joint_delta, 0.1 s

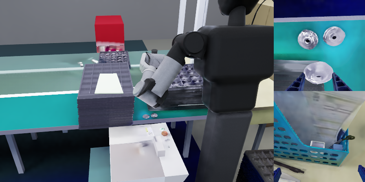R joints 1 -49 -14 -126 -50 61 -86, 444 -334 235, 79 19 -58, 26 -97 4, 103. L joints 9 37 8 -135 41 107 -109, 218 325 94, 4 0 -100, 1 100 0, 39. Camera -939 559 813, 87 -11 -48, -13 -99 0

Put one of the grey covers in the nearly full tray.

L406692463477714519373485
